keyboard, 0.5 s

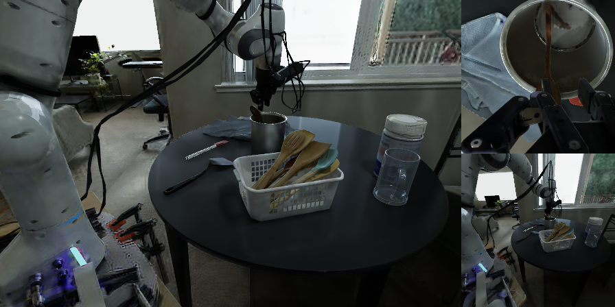R 116 285 949, 0 94 34, -72 24 -65, 34. Camera 499, -2 46 89, 100 3 0

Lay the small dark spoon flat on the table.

> d2 s1 q1 x1
